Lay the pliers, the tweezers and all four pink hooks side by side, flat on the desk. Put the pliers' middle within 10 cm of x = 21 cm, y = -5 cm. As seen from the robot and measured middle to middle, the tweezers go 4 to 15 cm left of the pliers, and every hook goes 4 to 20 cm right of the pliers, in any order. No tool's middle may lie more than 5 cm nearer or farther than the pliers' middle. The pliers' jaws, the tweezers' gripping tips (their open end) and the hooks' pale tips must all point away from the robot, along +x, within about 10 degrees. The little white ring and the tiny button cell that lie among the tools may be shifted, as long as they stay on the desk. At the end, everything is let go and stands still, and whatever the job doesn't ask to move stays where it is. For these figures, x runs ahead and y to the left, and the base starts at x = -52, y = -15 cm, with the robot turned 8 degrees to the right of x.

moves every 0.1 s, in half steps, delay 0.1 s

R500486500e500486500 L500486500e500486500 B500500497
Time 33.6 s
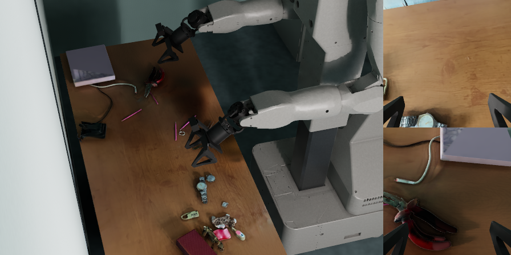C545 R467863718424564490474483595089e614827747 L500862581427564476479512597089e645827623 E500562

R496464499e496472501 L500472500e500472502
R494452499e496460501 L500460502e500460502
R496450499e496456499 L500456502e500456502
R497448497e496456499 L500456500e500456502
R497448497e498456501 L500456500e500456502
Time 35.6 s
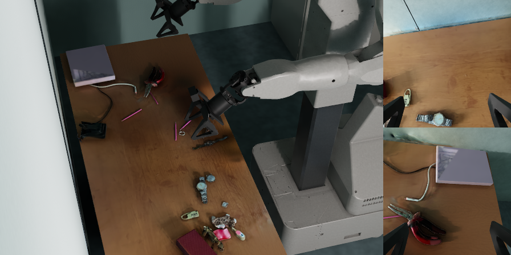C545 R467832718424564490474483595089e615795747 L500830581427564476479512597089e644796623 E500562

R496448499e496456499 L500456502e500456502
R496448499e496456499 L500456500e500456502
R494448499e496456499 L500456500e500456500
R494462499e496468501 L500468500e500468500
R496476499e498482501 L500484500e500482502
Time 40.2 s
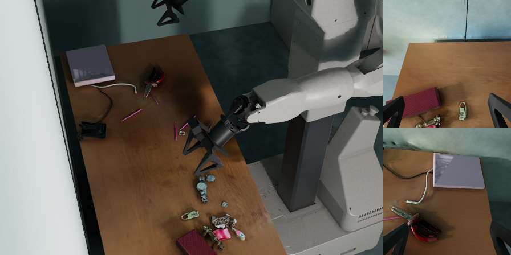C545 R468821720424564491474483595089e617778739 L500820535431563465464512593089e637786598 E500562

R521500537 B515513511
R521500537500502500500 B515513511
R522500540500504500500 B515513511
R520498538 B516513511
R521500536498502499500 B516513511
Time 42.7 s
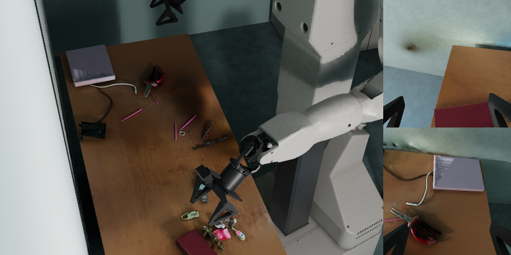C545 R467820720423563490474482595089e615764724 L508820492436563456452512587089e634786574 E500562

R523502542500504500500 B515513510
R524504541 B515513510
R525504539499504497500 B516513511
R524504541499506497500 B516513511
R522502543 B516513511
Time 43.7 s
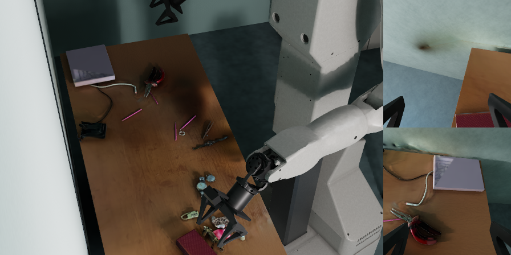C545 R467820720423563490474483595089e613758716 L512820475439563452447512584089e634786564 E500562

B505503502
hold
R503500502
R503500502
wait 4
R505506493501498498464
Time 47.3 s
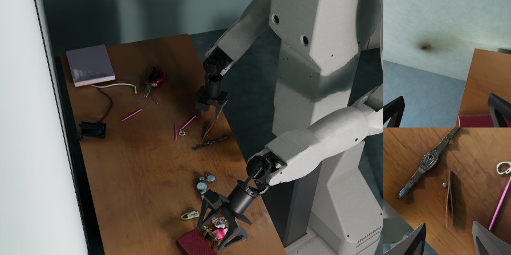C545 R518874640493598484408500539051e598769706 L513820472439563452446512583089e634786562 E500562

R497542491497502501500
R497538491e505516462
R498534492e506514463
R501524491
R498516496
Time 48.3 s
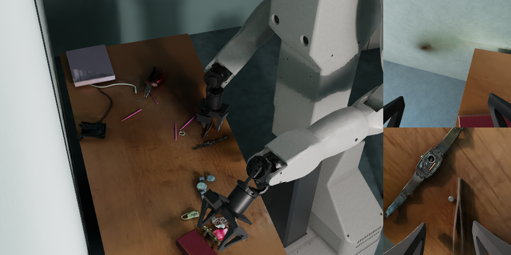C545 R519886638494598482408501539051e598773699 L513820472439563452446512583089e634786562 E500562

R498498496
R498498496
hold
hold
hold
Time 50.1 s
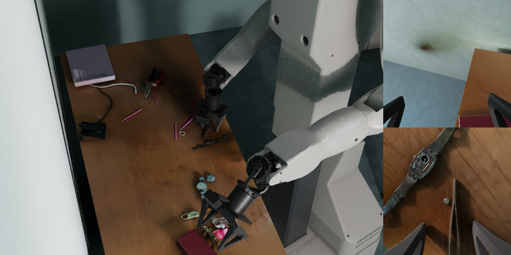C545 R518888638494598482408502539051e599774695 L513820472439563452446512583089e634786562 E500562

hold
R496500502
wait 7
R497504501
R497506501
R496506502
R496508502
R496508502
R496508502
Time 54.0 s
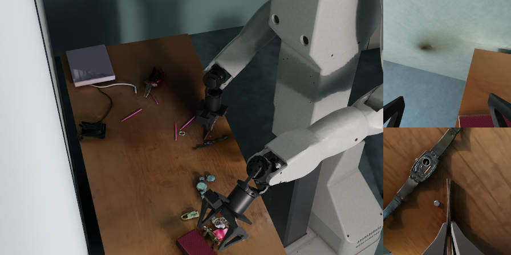C545 R518887637493598482408501539005e599774695 L513820472439563452446512583089e634786562 E500562

R500458500
R504444505
R503446507
R500458510e519488508
R500478507e514494497
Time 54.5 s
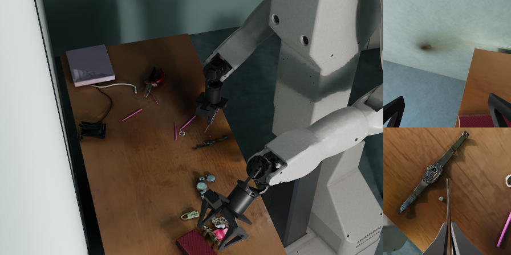C545 R518876636493598481408501539005e602772698 L513820472439563452446512583089e634786562 E500562

R501492506
R503498499
R507500497
R506500499
R506500499
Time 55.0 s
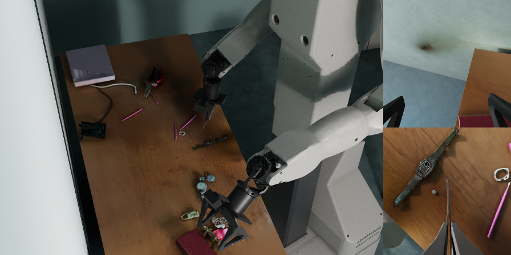C545 R516875638492598482408500539005e603771698 L513820472439563452446512583089e634786562 E500562

R504500501
hold
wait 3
R498498496500494500496
R496498492501488498496
R480498466500462500496
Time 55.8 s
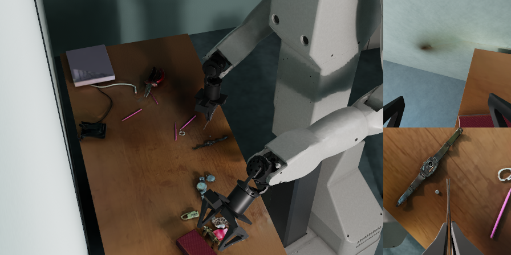C545 R518875637494598482407501538005e601772699 L513820472439563452446512583089e634786562 E500562

R453498453501440503496e388516535
R420494433501416506496
R410490430500420507496
R425490450500438507496e366510507
R433492453501440506496e379506496
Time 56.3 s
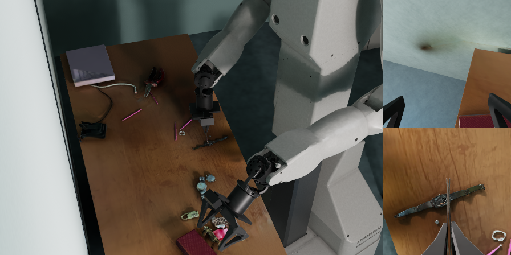C545 R513875623505598480401503486005e578775704 L513820472439563452446512583089e634786562 E500562

R449494462502450504496
R448494456499452504496
R450494463499456504496
R449494457501452503496
R450492460501454503496
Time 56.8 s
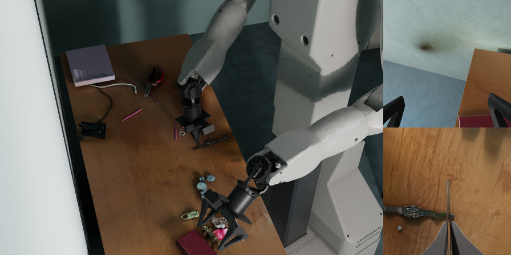C545 R506876612513598484417502444005e555776700 L513820472439563452446512583089e634786562 E500562

R441492455499452504496
R446492458499456504496
R448492452501452503496
R452492457501454503496
R448492452498450503496
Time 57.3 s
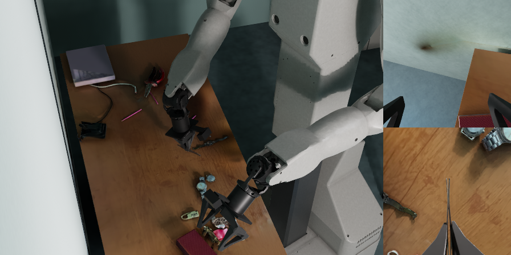C545 R498876602518598490445501417005e540777692 L513820472439563452446512583089e634786562 E500562

R453490455499456502496
R447490451501452503496
R455492452499456502496
R456490440497452501496
R461492451499456502496
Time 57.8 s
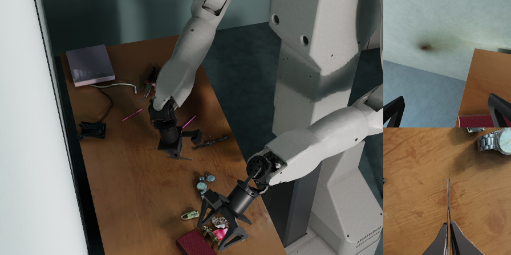C545 R489876592521598499490501401005e526776677 L513820472439563452446512583089e634786562 E500562

R451510444498450503496
R448530435499438502496
R458540449502454501496e447476400
R469538457499474502496e460478417
R472524478499490502496
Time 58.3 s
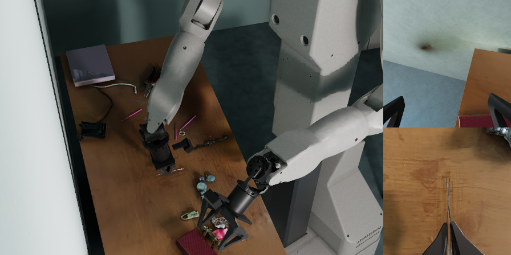C545 R483883582520598507529501404005e516773660 L513820472439563452446512583089e634786562 E500562

R476512496
R489508502
R493506507
R495500504e484490499
R496498502e484490501
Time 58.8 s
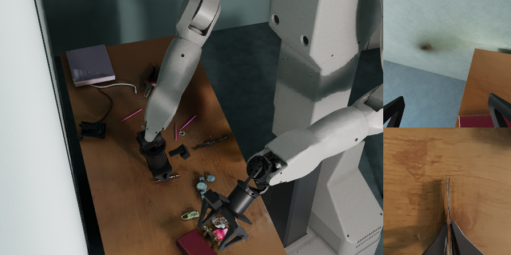C545 R480887578519598507533500406005e514772652 L513820472439563452446512583089e634786562 E500562

R500500500 B500500500
R500500500 B500500500
hold
R497498498
R494496501500500500540
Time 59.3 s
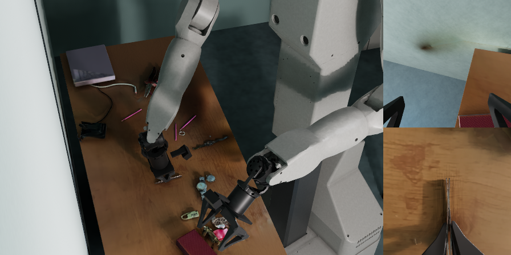C545 R481888578519598507534500406005e513771652 L513820472439563452446512583089e634786562 E500562

R494494501500500500540
R494494501500500500540
R496496502500500500526
R496496502500502500513
R494496501500502500505
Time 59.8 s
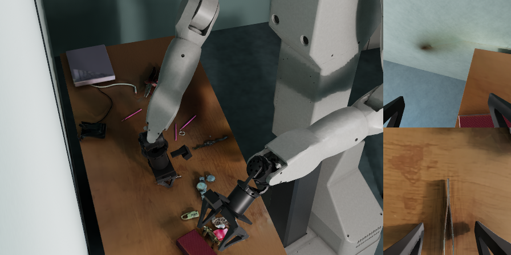C545 R481887577519598507534500406057e513771652 L513820472439563452446512583089e634786562 E500562

R496498502
R496498502
R496498502
hold
hold
hold
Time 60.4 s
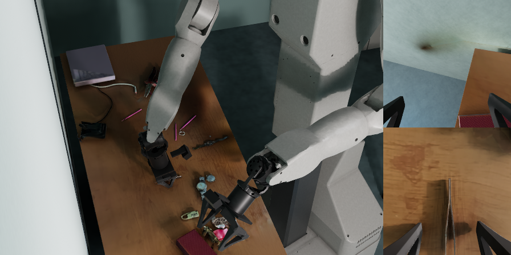C545 R481887578519598507534500406059e513771653 L513820472439563452446512583089e634786562 E500562

R497488505
R493478510
R495450514
R499426516500498500500
R509418540498490503500e462468597
R515420566498484506500e456456616
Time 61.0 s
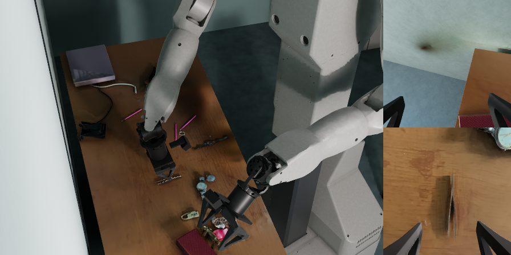C545 R481876579519598507535499406059e510769662 L513820472439563452446512583089e634786562 E500562

R520438609499476509483e462448639
R523454635498472510483e473440651
R535476656496468512491e481434657
R547490671496464512500e488426657
R551496679495462511500e492418655
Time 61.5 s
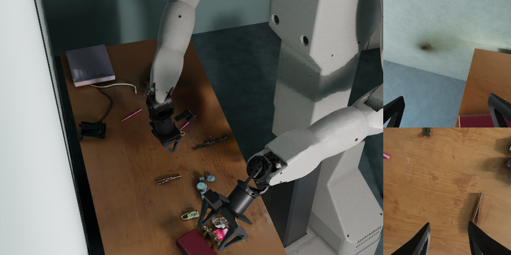C545 R485866598512599506550499413041e503759687 L513820472439563452446512583089e634786562 E500562

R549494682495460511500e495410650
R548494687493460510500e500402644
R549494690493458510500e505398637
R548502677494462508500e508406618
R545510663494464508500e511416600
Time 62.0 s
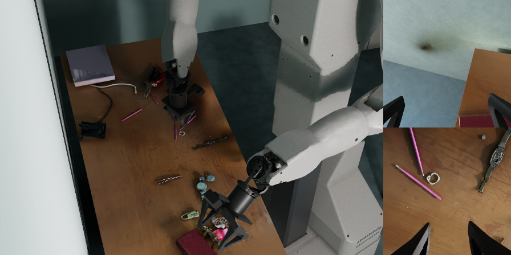C545 R492866624504600503568499427041e502747709 L513820472439563452446512583089e634786562 E500562

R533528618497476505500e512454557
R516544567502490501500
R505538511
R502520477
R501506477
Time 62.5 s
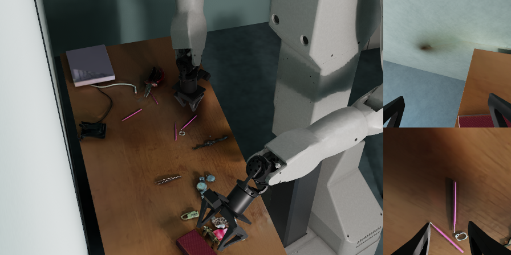C545 R500874651501600503579500439041e505738722 L512820472439563452446512584089e634786562 E500562

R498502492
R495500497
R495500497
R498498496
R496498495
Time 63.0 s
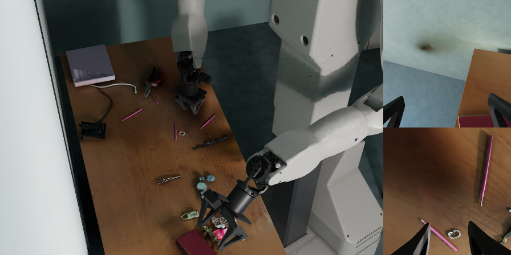C545 R501875648502600502579499439041e505740721 L512820472439563452446512584089e634786562 E500562

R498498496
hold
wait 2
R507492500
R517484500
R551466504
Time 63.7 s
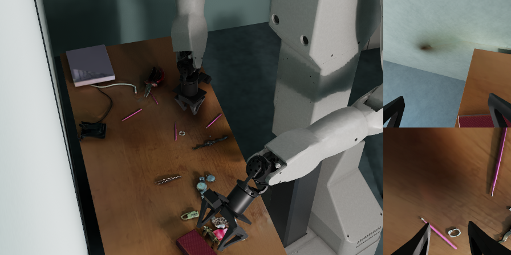C545 R501874647501600501580500440041e506739721 L512820472439563452446512584089e634786562 E500562

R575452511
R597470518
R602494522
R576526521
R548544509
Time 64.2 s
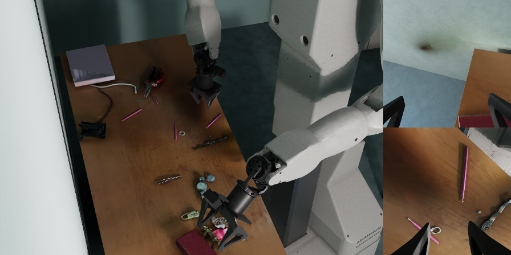C545 R515867649499600501579501439041e508737725 L512820472439563452446512584089e634786562 E500562

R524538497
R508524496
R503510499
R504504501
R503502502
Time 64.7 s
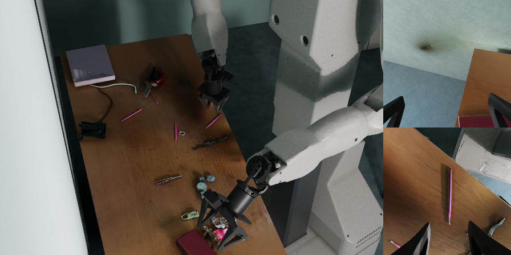C545 R521874649501600501580499439041e510741723 L512820472439563452446512584089e634786562 E500562

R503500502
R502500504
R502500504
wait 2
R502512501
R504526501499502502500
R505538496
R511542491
